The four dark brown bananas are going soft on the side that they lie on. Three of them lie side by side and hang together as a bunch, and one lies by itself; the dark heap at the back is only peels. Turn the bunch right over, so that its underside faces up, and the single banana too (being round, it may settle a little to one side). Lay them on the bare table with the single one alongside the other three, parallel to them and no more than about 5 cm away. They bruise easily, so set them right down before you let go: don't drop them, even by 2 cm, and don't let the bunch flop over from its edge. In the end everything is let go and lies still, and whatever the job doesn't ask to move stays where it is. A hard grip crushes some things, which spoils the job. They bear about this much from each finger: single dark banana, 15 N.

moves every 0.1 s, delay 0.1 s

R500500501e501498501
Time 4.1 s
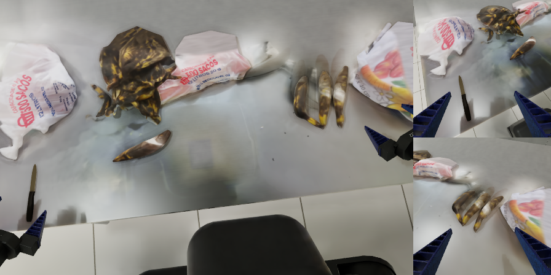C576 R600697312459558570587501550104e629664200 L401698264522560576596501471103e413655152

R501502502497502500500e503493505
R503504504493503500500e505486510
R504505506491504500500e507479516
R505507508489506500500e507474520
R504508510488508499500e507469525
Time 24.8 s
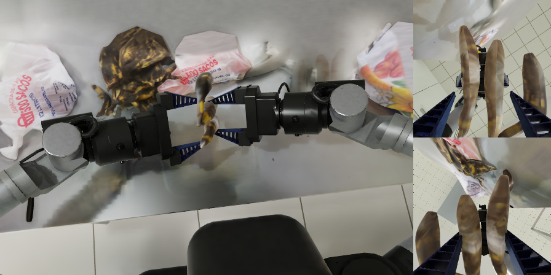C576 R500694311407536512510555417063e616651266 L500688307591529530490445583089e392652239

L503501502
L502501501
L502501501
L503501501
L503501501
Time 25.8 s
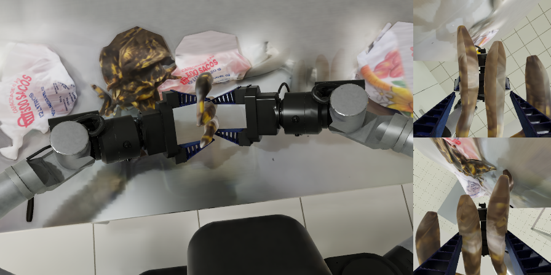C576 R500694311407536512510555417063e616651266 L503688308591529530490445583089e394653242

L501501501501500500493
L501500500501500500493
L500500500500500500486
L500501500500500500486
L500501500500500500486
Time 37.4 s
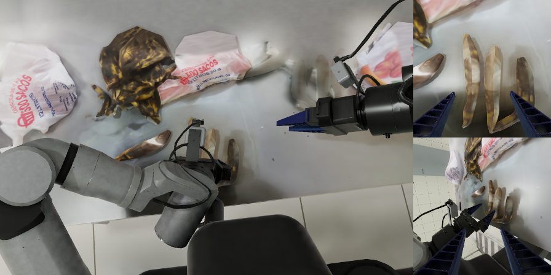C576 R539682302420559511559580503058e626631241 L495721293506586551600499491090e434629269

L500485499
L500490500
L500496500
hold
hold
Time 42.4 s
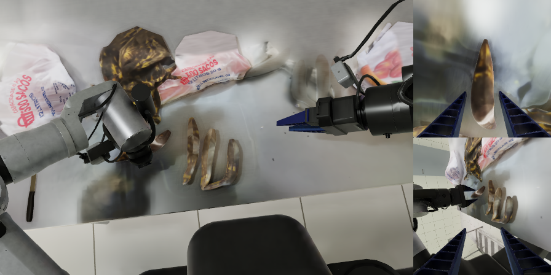C576 R539682302420559511559580503058e626631241 L457732300493600497461500592053e414636262

L500504500500500501495
L499504500
L499502500
L499501500500500500495
L500501500500500500495
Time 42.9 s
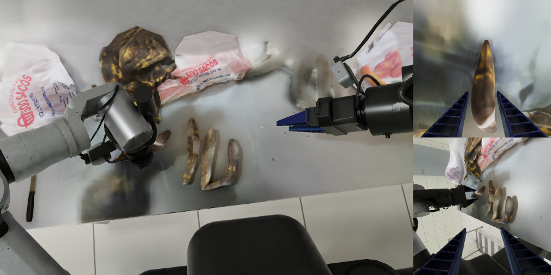C576 R539682302420559511559580503058e626631241 L457733300492600497461500592045e415636262

L500500500500500500495
L500500500500501500495
L500500500500501500495
L500500500500500500495
L500500500500500500495
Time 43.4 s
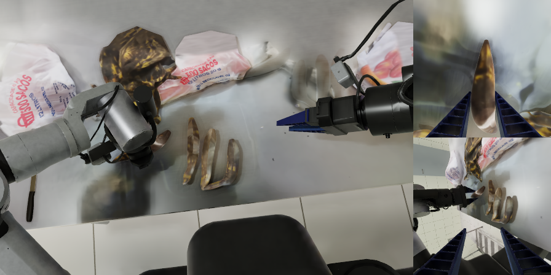C576 R539682302420559511559580503058e626631241 L457733300492600497461500592037e415636262

L500500500500500500495
L500500500500500500495
L500500500500500500495
L500500500500500500495
L500500500500500500495
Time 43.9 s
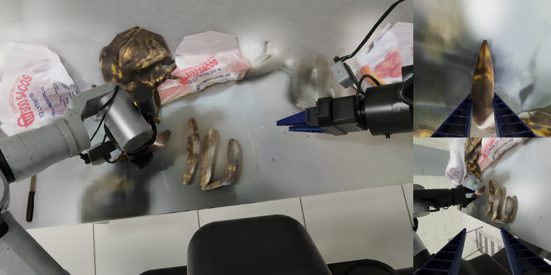C576 R539682302420559511559580503058e626631241 L457733300492600497461500592030e415636262

L500500500500500500495
L500500500500500500495
L500500500500500500495
L500500500500500500495
L500500500500500500507
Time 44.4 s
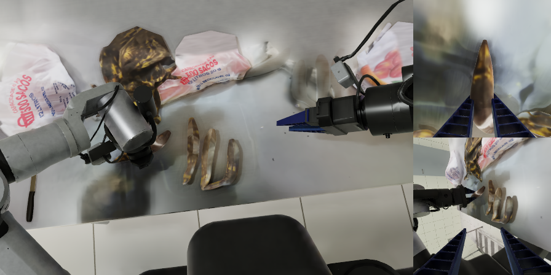C576 R539682302420559511559580503058e626631241 L457733300492600497461500592026e415636262

hold
hold
hold
R497501499500500501500 L500494500
R493503498 L501488500501501499500
R492505498 L502484501
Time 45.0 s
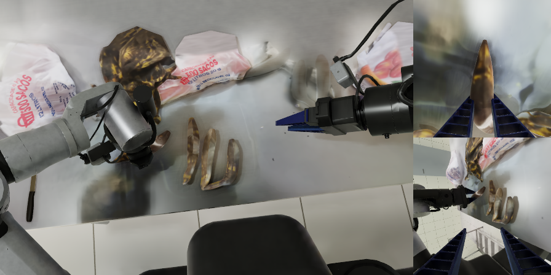C576 R538681302419558511559581504058e626631241 L457732300492600497461500592026e414636262

R495504498500499501500 L502489500
R495504498 L503489501503504498500
R493506499499500502500 L503486501506508497500
R491507498 L504483502508510496500
R495504498 L504490500505506497500
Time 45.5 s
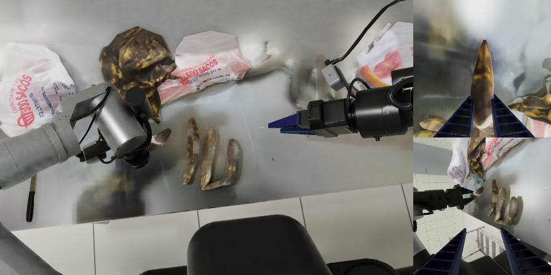C576 R534684301418556511557582504058e626632243 L458725300496600505470494595026e411633257

R495504498500500501500 L505491500505506497500
R493505499500501502500 L506488501507509496500
R491506497 L507485501508510496500
R491506497499500502500 L508486500509510496500
R490506497 L510486501509511495500
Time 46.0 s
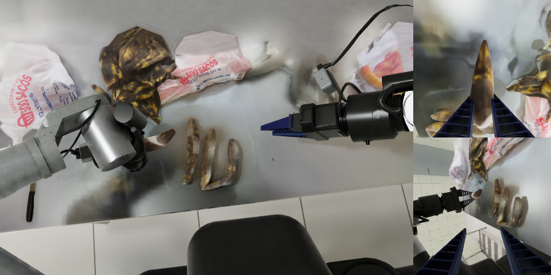C576 R530685300417554511555584504058e626633244 L460720301503599515482486597026e406631252

R491506498499500502500 L509488500508510495500
R491506497 L509489500509510495500
R491507497499500502500e498498505 L511490499509512495500
R492506497e497497505 L510492499507510496500
R491505498499500502500 L510492500508510496500
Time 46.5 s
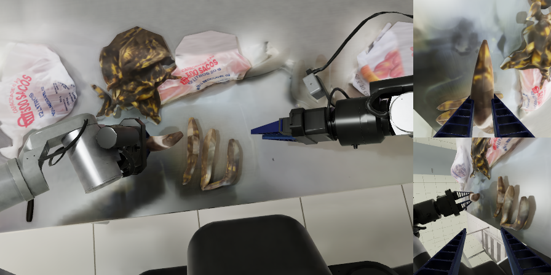C576 R525688299415552510552585503058e625634246 L465715301515595529499471596026e400630244

R489505498 L512491500510512495500
R492505498499500502500 L510493499507509496500
R492506498 L510494498507509496500
R490507498500501502500 L513493500510512494500
R492505497 L510496499507509496500
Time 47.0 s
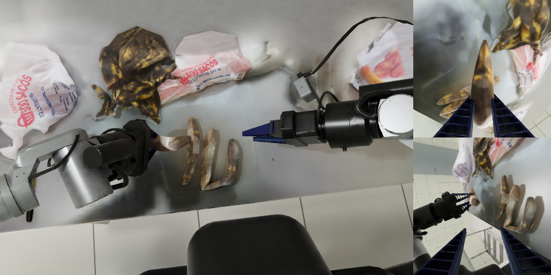C576 R521690299413549510549587503058e624634249 L470711302528588539513456589026e397631238

R492506497499500502500 L509497498507509496500
R489507498 L513495499510513494500
R492506497499500502500 L508497499506508496500
R492505497 L508498499506508496500
R490507498499500502500 L512496499510512495500
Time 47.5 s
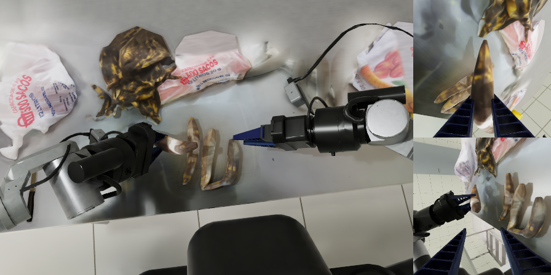C576 R516692297412546510546589503058e623636251 L475709302542579545524443578026e394632233

R492505497 L507499499507508496500
R492505498499500502500 L507499499507509496500
R489506498 L510497499509512495500
R492505498499500502500 L506498500506507496500
R493505498 L506499501506507496500
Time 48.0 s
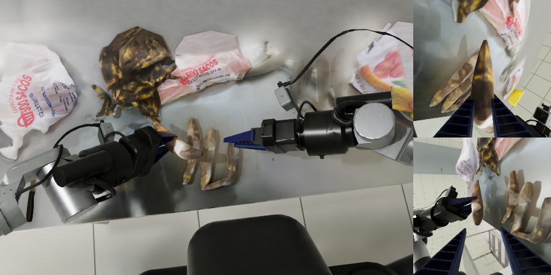C576 R511695296410543510543590502058e622639255 L481707301556568547534430563026e392635230

R491506499500501502500 L509498500509511495500
R491505498e500511504 L506500501506508495500
R492504498499500502500 L505499501506507496500
R492503499 L506498501507508496500
R493504499 L506499501506507495500
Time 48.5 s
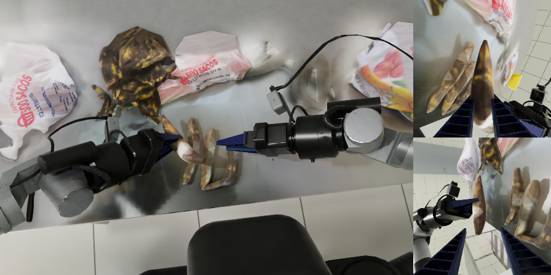C576 R507697295409540510541591502058e622642257 L484706301569558545538420546026e391638230

R495503499500500501500 L504499501504505497500
R495504498 L503500501504505497500
R495504499499500502500 L504498501505506497500
R495503499 L503500501504505497500
R496503500 L504499501504505497500
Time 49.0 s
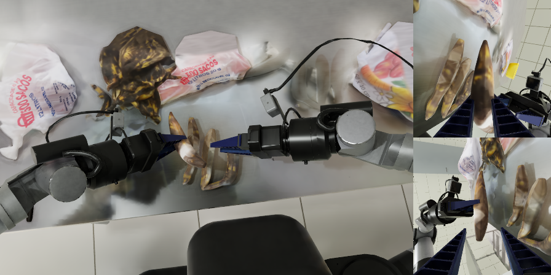C576 R504698294408538509538592502058e621645259 L487706301576550541538414533026e389646230

R496503500 L503499500503504497500
R497502499 L501499501502502498500e501498503
R497502499500500501500 L502499501502503498500e502497504
R497502499e501508500 L502499501503504499500
R497502499 L503499500503504498500
